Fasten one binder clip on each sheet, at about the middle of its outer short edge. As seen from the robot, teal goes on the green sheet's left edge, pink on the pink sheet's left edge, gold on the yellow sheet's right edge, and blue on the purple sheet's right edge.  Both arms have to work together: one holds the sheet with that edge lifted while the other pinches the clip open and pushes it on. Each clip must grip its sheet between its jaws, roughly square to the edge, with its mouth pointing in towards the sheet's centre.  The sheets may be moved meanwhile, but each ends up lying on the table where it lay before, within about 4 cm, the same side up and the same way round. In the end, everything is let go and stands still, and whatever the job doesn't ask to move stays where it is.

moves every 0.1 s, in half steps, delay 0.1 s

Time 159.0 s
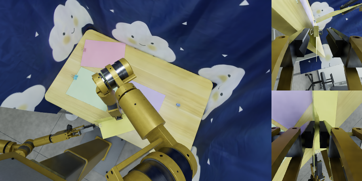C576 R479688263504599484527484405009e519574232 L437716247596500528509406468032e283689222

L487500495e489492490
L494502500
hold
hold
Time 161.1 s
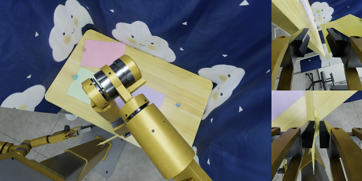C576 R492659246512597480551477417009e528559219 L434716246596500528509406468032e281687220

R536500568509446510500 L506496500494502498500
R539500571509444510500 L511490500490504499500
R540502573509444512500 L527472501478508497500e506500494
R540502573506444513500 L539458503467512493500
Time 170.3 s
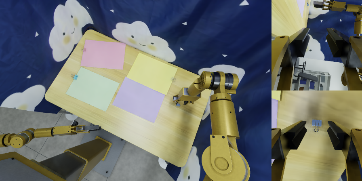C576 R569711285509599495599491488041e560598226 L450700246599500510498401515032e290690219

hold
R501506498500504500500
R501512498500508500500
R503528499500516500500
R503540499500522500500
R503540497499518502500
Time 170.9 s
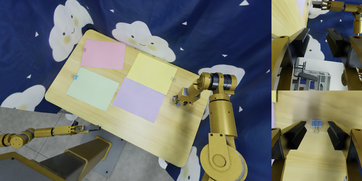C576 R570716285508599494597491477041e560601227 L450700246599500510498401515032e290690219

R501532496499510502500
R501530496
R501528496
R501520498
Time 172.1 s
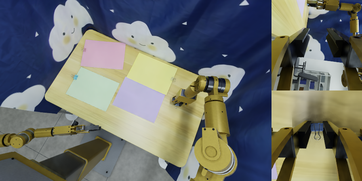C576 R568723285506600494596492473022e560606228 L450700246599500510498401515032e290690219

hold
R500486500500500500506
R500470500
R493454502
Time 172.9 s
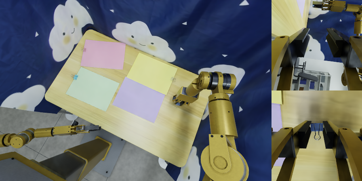C576 R564709284507600494596492472022e560597226 L450700246599500510498401515032e290690219

R465452503
R482474502
R495492502
hold
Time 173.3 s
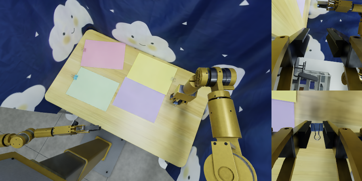C576 R560703284507600494596492472022e558591225 L450700246599500510498401515032e290690219

hold
R483496494501506498500
R464494487499514496500
R443488480499520496500
R428486475499526496500
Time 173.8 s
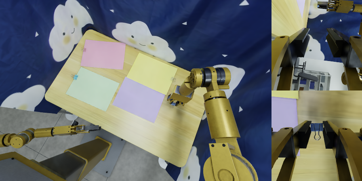C576 R553703281508599493592490461022e556588226 L450700246599500510498401515032e290690219

R407480468500534494500
R389476461498540493500
R381474458498542493500
R383476459499542491500
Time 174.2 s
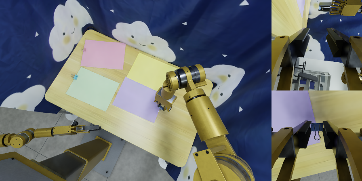C576 R535699275510599490577486438022e550582227 L450700246599500510498401515032e290690219

R400480465499534491500
R417484471498526493500
R436488478499520496500
R451490483499516497500
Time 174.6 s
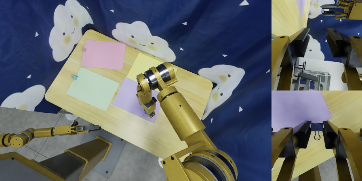C576 R514695267512598486556481419022e539577229 L450700246599500510498401515032e290690219

R475494491501508498500
R492500499
hold
hold
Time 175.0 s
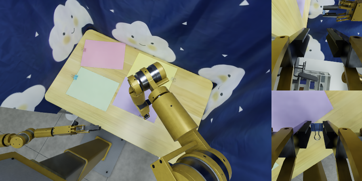C576 R511695266512598485553481417022e536577230 L450700246599500510498401515032e290690219

hold
R495502496e499506504
R479508488496502499500e492518510
R457516477492504497500e480532521
R437526467493504495500e474548527
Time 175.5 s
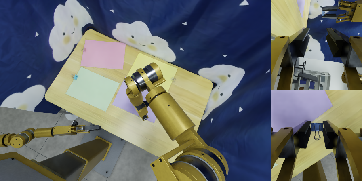C576 R507696263514598483551478417022e534580232 L450700246599500510498401515032e290690219

R422528462496506494500e469558529
R408528459495510496500e462568529
R402524459497514497500e456574529
R397520460499518497500e453578526
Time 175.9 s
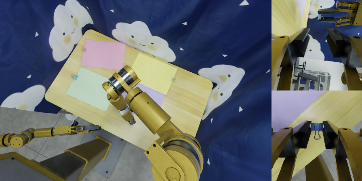C576 R493700257517597480543475413022e528591237 L450700246599500510498401515032e290690219

R397514462501522498500e450578521
R402508466503524499500e450576514
R409502468502526501500e454568509
R419498472501526503500e458560504
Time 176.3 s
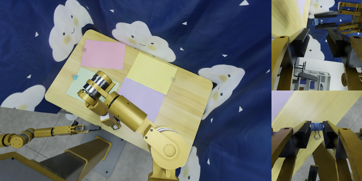C576 R472702250516597479522476405022e518607241 L450700246599500510498401515032e290690219

R436496478501524503500e465550503
R451496483499518502500e472536501
R470498489499510502500e481522500
R487500493e494510500
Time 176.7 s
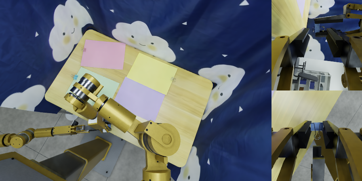C576 R463701247512597479510477403021e512614241 L450700246599500510498401515032e290690219

hold
hold
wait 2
R492500499
R484502498
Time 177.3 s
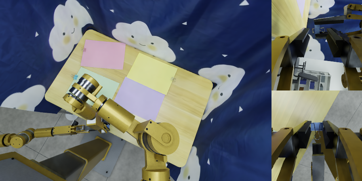C576 R462701247512597478509477403021e511615241 L450700246599500510498401515032e290690219

R474502495500502500500
R468502493
R472502495
R478502497
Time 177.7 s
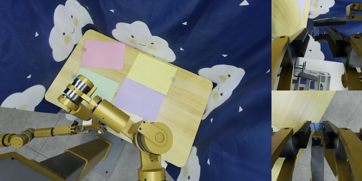C576 R457702246512597478509477403021e507615241 L450700246599500510498401515032e290690219

R485500499
R488500498
R494500498
hold
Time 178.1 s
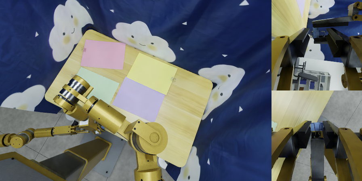C576 R454702246512597478508477403021e504615241 L450700246599500510498401515032e290690219

L500500500500500500484
L500500500500500500483
L500500500500500500489
L500500500500500500495
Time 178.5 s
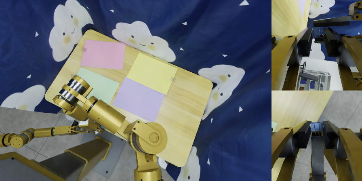C576 R454702246512597478508477403022e504615240 L450701245600500510499401515020e290690219

hold
hold
L500500500500500500506
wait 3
R500500500501500498520 L500500500500500500490
R500500500501500498520
R498500499500500500514 L500500500500500500490
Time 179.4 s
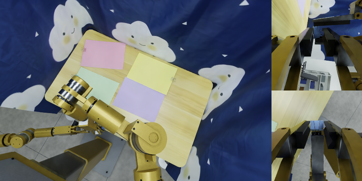C576 R454702245512597479509477403038e504615240 L450701245600500510499401515011e290690219

hold
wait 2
L500500500500500500505
R504492501
R508484501
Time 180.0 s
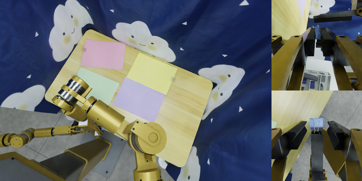C576 R454702245512597479509477403040e504615240 L450701245600500510499401515010e290690219

R518468504
R526456505
R542450508 L490508499508496501500
R554448508 L479516499516494503500
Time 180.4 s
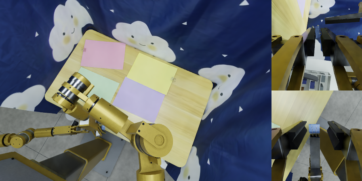C576 R459694246512597478508477403040e508611241 L450700247599499512498401512010e289689219

R541472510501490503488 L460536492527490507500
R521498512501478503488 L447546494537486509500
R523512514499458504492 L439554485541486510500
R528518518497442508500 L437554486542484508500
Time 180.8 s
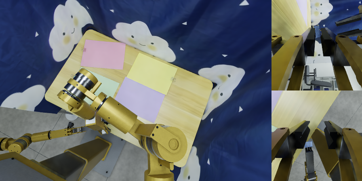C576 R465690248513597479522477405028e513609241 L442707247598500520502401490010e284687219

R533522522499434508500 L452544485532488507500
R534524523499430508500 L469534487523494508500e495488479
R534524523499430508500 L488520498513496505500e505492479
R534522523497430509500 L503512503508496503500
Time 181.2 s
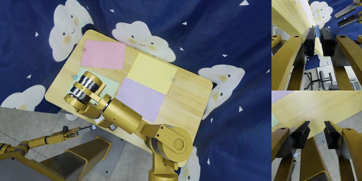C576 R471695252515598486567479429027e518610241 L433715244596500527509405469011e280685217

R536522523497430509500 L509504503
R536524523499430508500 L509502503
R537524521499430508500 L506500502
R537524521497430508500
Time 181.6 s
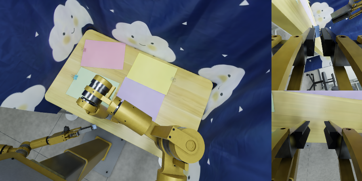C576 R479700258514599493597485483027e528611240 L434716245596500529510406467011e281685215

R537524521497430508500
R535524521499430510500
R537524521499430510500
R539524522497430508500
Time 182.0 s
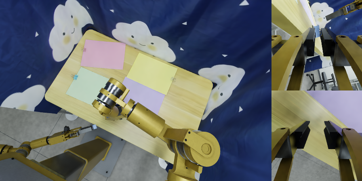C576 R485705262510599498595491531027e537613238 L434716245596500529510406467011e282685215

R537524521497432508500
R537524521499432510500
R536524519499434510500
R536522519497438508500
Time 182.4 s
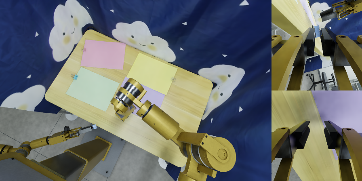C576 R493710267503600500560498580027e547615234 L434716245596500529510406467011e282685215

R527516514498456506500
R518512508499474504500
R509506503499486502500
hold
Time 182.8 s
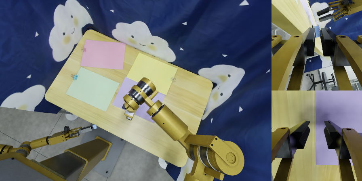C576 R496712269500600500538501592027e552617232 L434716245596500529510406467011e282685215

hold
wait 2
R499514502
R499526502
R500540500
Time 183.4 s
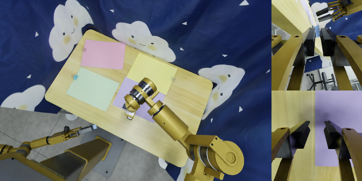C576 R496715270499600500538501592027e552618232 L434716245596500529510406467011e282685215

R500548500500502500500
R501540498
R501526498
R499516497
